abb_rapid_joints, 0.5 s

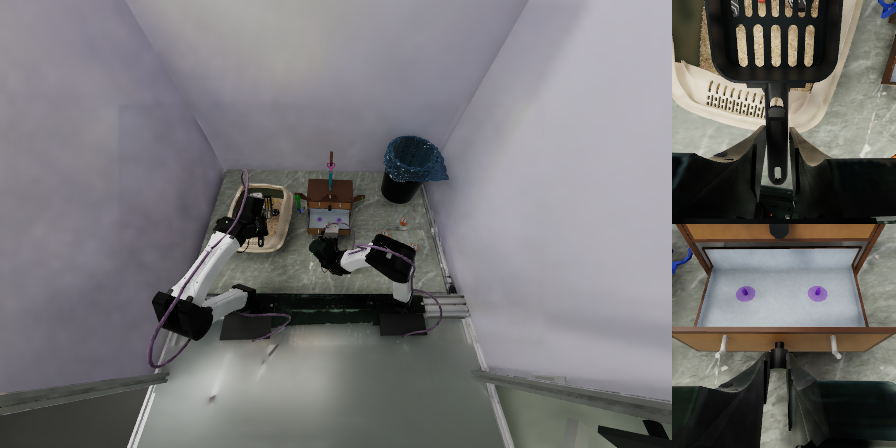R joints 64 109 46 29 60 31, 300 -12 60, 96 -2 -29, -2 -100 0, 17. L joints -18 63 58 -50 -18 -18, 258 262 185, 61 12 -79, 13 -99 -4, 21. Camera -164 2 957, 50 -5 -86, -2 -100 4
T_ROB_R: MoveAbsJ [63.5,109.2,45.7,29.0,59.9,31.0], vmax, fine, tool0;
T_ROB_R: g_MoveTo 17.0;
T_ROB_L: MoveAbsJ [-18.0,63.3,58.3,-50.3,-18.0,-18.5], vmax, fine, tool0;
T_ROB_L: g_MoveTo 21.5;

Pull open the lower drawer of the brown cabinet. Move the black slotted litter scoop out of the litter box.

T_ROB_R: MoveAbsJ [63.7,108.9,45.6,28.6,59.9,31.4], vmax, fine, tool0;
T_ROB_R: g_MoveTo 34.7;
T_ROB_L: MoveAbsJ [-18.0,63.3,58.3,-50.2,-18.0,-18.5], vmax, fine, tool0;
T_ROB_L: g_MoveTo 10.0;
